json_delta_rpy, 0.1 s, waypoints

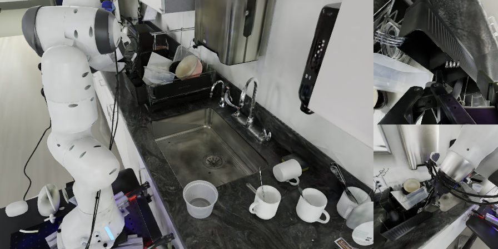R 275 607 229, 34 43 -83, -81 58 -3, 46. Camera 22 -614 780, 36 73 -59, 90 -44 0

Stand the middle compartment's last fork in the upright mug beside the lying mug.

{"arm": {"position": {"x": 5.9, "y": 4.7, "z": -6.0}, "rotation": {"roll": -0.1, "pitch": 0.0, "yaw": -0.2}}}
